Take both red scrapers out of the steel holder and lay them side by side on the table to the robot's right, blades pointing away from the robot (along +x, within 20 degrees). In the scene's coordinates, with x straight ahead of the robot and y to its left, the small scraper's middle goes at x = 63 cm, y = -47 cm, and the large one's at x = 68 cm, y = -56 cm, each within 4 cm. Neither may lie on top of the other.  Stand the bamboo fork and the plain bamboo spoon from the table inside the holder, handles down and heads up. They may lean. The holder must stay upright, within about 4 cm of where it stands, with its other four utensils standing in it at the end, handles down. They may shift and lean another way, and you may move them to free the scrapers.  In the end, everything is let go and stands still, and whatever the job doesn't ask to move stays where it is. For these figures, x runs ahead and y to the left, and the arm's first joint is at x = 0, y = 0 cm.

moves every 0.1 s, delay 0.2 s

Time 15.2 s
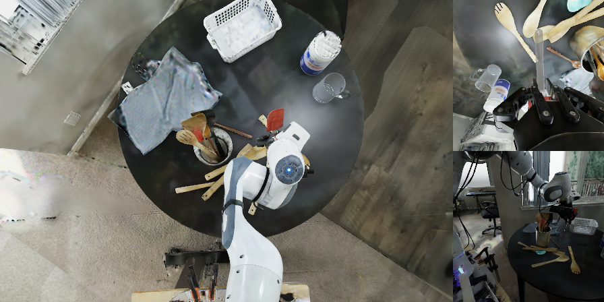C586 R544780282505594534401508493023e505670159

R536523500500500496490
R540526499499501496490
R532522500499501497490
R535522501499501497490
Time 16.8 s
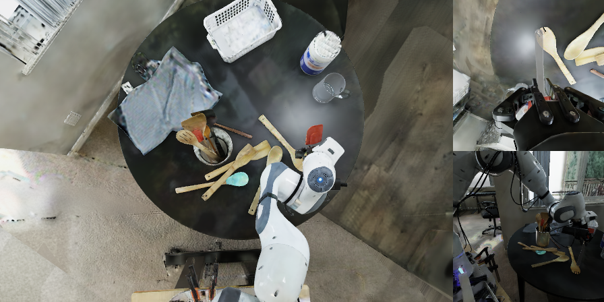C586 R582802271520593530402521501023e517683167

R539526502500500496490
R544529500499500495490
R536524501499500496490
R537525501500501496490
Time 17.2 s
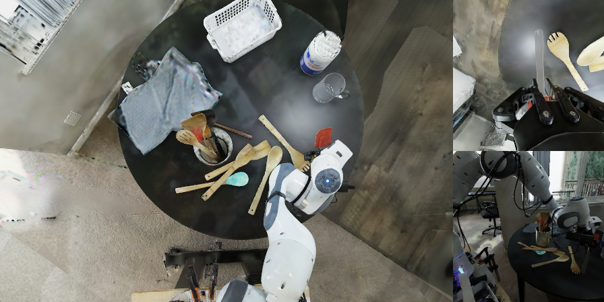C586 R591807269523593528403524503023e520687169

R539526501500501496490
R544529499500501496490
R536525501500500497490
R536529506501500497490
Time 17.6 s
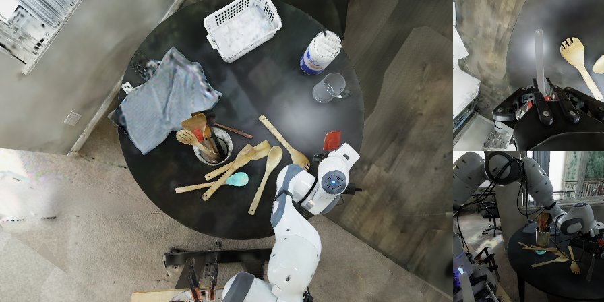C586 R602813266528592527404528505023e524694171

R536533511503499497490
R532532513503499497490
R525537522506497497490
R519540531510496498490
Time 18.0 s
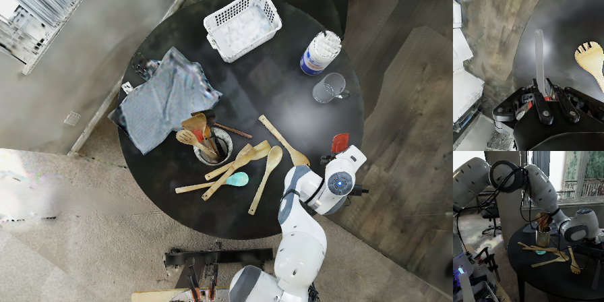C586 R611819265531591527405531506023e528701172

R513535531510496499490
R514539532512496500490
R516539530513496500490
R516537527512496501490
